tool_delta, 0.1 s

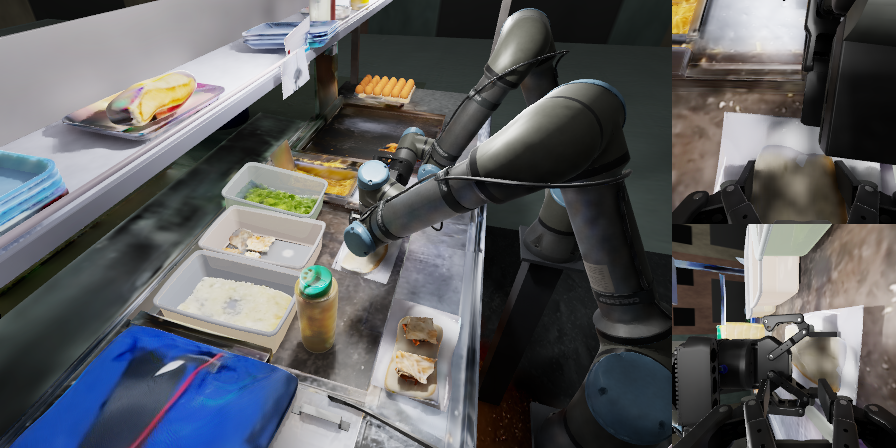R 142 676 969, -39 34 -85, 10 94 33, 54. L 119 754 940, 12 90 41, 96 0 -28, 80. Camera 740, 0 60 80, 100 0 0

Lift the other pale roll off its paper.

R500500500500500500499 L503500496500502500500
